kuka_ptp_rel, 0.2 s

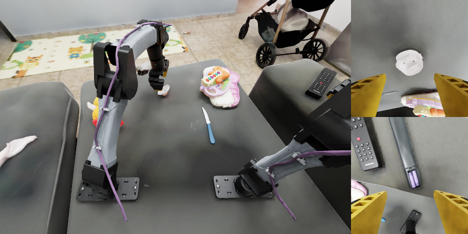R joints -60 88 92 -75 0 0, 162 -514 231, 17 -28 -95, -87 -50 -1, 87. L joints -18 139 132 -80 6 -99, 454 62 81, 2 -11 -99, 99 -17 4, 89. Camera -102 14 570, 58 -2 -81, -2 -100 1

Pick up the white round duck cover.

R: PTP_REL {A1 -0.14, A2 -0.09, A3 -0.05, A4 0.20, A5 0.07, A6 0.04}
R: GRIP(87.6)
L: PTP_REL {A1 -0.10, A2 0.86, A3 -0.82, A4 1.12, A5 -0.03, A6 -0.09}
L: GRIP(88.3)
